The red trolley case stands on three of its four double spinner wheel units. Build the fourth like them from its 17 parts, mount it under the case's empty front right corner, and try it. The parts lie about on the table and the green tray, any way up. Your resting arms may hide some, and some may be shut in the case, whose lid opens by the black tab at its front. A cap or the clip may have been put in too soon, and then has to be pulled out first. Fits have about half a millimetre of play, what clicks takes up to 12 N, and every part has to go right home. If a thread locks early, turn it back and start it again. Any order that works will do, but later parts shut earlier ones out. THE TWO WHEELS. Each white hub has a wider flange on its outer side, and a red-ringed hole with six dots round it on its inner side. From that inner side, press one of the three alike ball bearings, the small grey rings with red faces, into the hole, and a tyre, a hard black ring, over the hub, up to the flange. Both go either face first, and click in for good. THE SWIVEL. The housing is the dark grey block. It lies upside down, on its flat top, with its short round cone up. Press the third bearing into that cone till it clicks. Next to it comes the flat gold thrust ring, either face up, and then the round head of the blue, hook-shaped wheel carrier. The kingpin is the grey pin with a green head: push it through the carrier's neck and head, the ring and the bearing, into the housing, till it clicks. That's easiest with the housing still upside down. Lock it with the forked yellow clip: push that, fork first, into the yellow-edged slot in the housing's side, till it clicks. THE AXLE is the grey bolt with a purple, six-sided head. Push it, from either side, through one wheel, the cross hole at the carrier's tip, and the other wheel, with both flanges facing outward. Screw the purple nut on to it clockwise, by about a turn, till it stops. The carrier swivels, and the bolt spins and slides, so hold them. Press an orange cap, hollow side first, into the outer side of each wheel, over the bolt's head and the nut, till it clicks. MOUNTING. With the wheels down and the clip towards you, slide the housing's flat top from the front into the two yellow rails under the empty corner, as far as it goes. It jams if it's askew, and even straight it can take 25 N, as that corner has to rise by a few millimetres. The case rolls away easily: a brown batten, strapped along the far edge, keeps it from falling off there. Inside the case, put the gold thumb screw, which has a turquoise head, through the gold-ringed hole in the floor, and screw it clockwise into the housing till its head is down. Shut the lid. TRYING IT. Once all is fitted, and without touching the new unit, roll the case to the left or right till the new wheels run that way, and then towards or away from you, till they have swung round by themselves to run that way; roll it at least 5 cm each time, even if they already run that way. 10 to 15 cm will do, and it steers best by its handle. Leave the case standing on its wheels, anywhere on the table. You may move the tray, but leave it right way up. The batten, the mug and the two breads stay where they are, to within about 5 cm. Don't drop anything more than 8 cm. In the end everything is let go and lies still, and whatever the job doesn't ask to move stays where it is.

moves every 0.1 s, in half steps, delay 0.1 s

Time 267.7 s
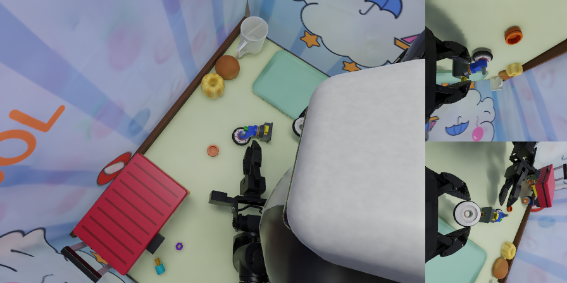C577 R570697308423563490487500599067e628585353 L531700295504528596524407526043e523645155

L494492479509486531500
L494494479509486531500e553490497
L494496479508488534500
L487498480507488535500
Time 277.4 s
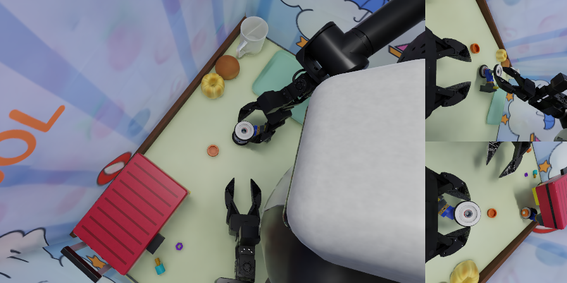C577 R523697304445579473455500589067e620597356 L522697266505538592600500494050e510624135

R502506499
R500504500
R500504500
R500504500
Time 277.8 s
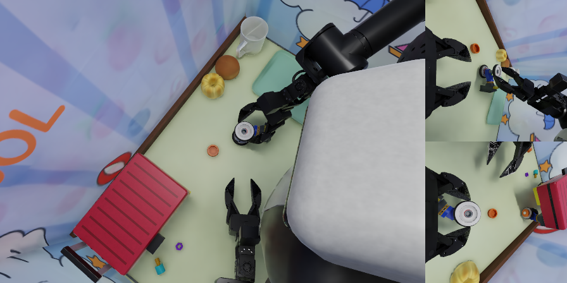C577 R523698304445579473455500589067e620597355 L522697266505538592600500494050e510624135

R500504500
R500504500
hold
R500504500
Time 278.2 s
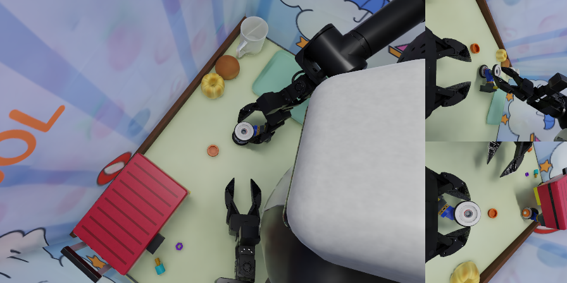C577 R523698304445579473455500589067e620598355 L522697266505538592600500494050e510624135

hold
R502504499
hold
hold
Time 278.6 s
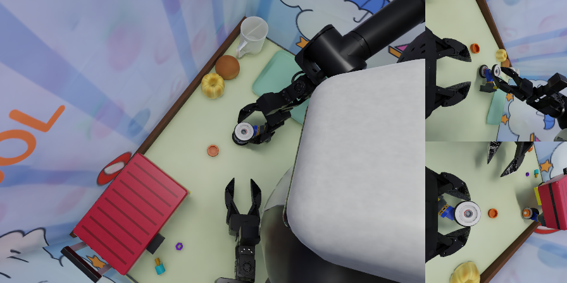C577 R523699304445579472455500589067e620598355 L522697266505538592600500494050e510624135

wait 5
R498504501
R498506501
R500506500
R502506499
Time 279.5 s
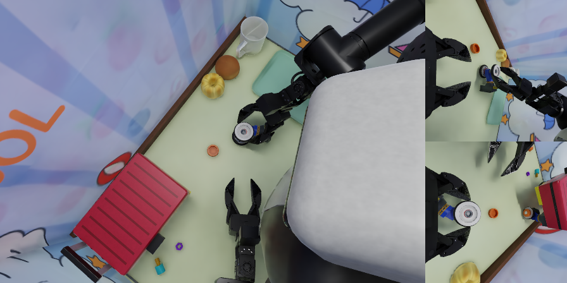C577 R523700304445579473455500589067e620599355 L523697266505538592600500494050e510624135

R502504499
R500504500
hold
R500504500
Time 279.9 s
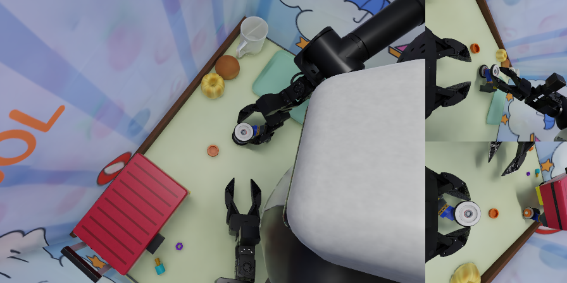C577 R523700304445579473455500589067e620600355 L523697266505538592600500494050e510624135

hold
R502504499
hold
R500504500
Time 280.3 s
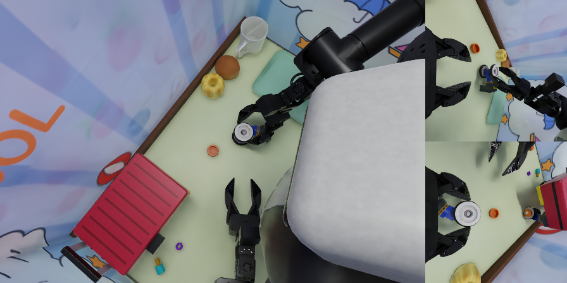C577 R523701304445579473455500589067e620600355 L523697266505538592600500494050e510624135

hold
R500502500
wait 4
R500506500
R500510500
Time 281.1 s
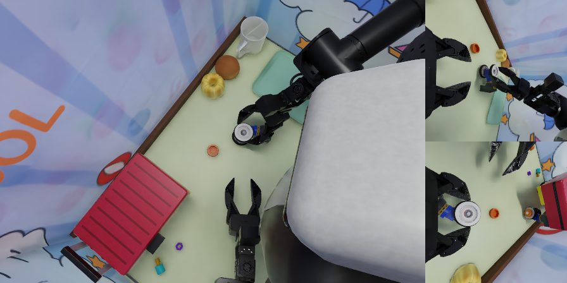C577 R523702304445579473455500589067e620601355 L523697266505538592600500494050e510624135

R502512499
R500512500497500500490
R500512500
R501512502
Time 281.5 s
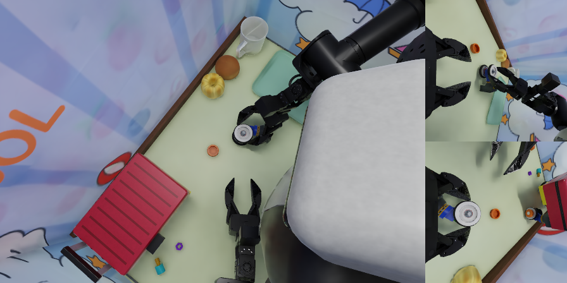C577 R523704304445579472455501589067e620602354 L523697266505538592600500494050e510624135

R502506499
R503506500
R504506502
R504506502
R504504502
R504504502
R504506502
R504506502
R504504502
R505504504
R505506504
R505506504
R505504504
R505504504502502499514 L484500472496486505488
